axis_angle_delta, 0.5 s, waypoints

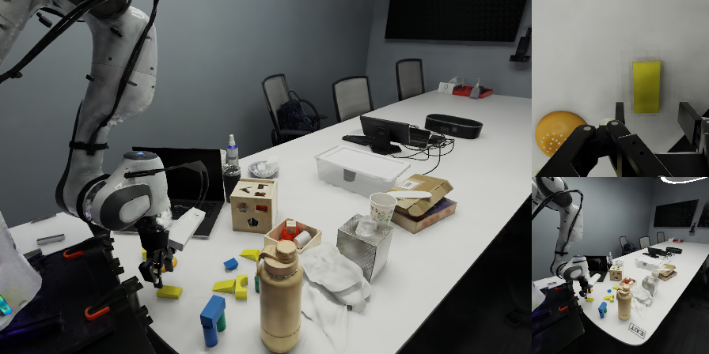R 299 1 61, -1 2 -100, -78 -63 -1, 55. Camera 118 -644 648, 57 69 -44, 77 -64 -1

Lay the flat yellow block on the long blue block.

position: 0.4 -0.7 -0.2; rotation: -0.33 -0.22 0.92 2.8; gripper: 5.5
